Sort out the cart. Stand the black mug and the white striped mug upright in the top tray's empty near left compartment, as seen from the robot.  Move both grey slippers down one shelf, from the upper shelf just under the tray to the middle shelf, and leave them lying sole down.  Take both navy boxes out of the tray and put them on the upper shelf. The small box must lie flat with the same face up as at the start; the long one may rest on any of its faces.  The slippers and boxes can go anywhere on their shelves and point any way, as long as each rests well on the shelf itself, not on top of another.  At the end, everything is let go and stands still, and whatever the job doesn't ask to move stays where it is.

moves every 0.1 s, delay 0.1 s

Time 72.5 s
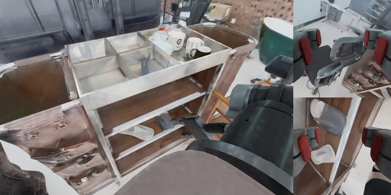C546 R557705380469581550564557448106e598609270 L355559202433535566557468575106e442564094 E455545

R508500479500480486500
R507500485500485489500
R505500490500490493500
R502500495500495497500
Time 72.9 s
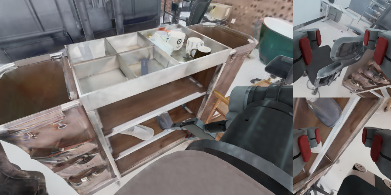C546 R559705373472586543583544466106e603607271 L355559202433535566557468575106e442564094 E455545

hold
hold
hold
R500493500e499494500 L500494500e500494500
R500486500e499487500 L500487500e500487500
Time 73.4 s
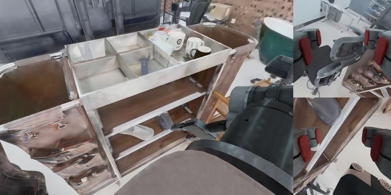C546 R559704372472586542584544467106e604606271 L355559202433535566557468575106e442563094 E455545

R499482500e500482500 L500482500e500482500
R500482500e500482500 L500482500e500482500
R500482500e500482500 L500482500e500482500
R500483500e500483500 L500482500e500482500
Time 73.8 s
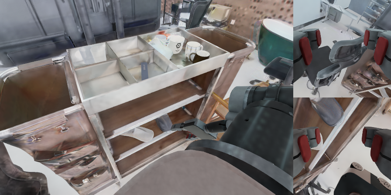C545 R559702370472586542584544467106e604604269 L355557200434535566557468575106e441561091 E455545

R500483500e500483500 L500482500e500483500
R500483500e500482500 L500483500e500483500
R500482500e500482500 L500482500e500483500
R501482500e500482500 L500482500e500482500
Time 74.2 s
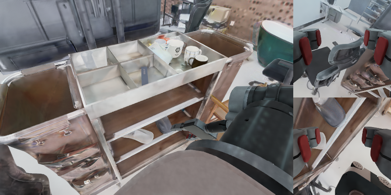C545 R558706370472586542583544466106e602608268 L352561202434535566558468575106e438565093 E455545

R500482500e500482500 L500482500e500482500
R500482500e500483500 L500482500e500482500
R500482500e500483500 L500482500e500483500
R500483500e500482500 L500483500e500483500
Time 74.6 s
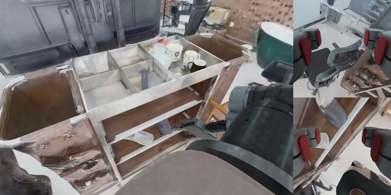C546 R558706370472586542584544466106e602608268 L352561201434535566558468575106e439565092 E455545

R500483500e500482500 L500482500e500483500
R500482500e500482500 L500482500e501483500
R500482500e500483500 L500483500e501483500
R500482500e500483500 L500483499e500483500
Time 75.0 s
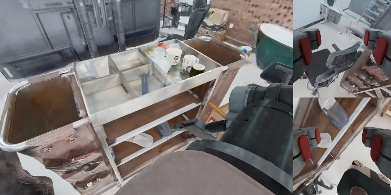C545 R556705371472586542583543466106e600607270 L350560202434535566558468575106e436564093 E455545

R500483500e500482500 L500482500e500483500
R500483500e500482500 L500482500e500482500
R499482499e500482500 L500482500e500482500
R499482500e500483500 L500482500e500482500
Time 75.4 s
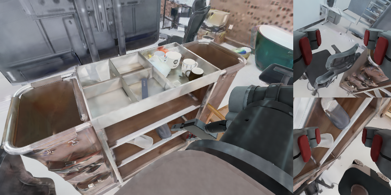C546 R561707370472586542583543466106e605609269 L355561201434535566558468575106e441565092 E455545

R500482500e500483500 L500482500e500482500
R500485500e500485500 L500485500e500485500
R500492500e500491500 L500492500e500492500
Re499495500 Le500499501
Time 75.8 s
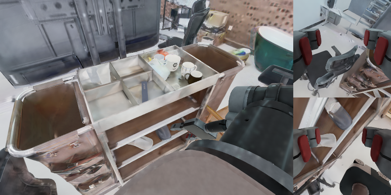C545 R553703374472586542583544466106e598606273 L348558204433535566557468575106e435562096 E455545

Re500498500 Le500499500
Re500500500 Le500500500
Re500500500 Le500500500
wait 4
R503491502500497496500
R506482505500494493500
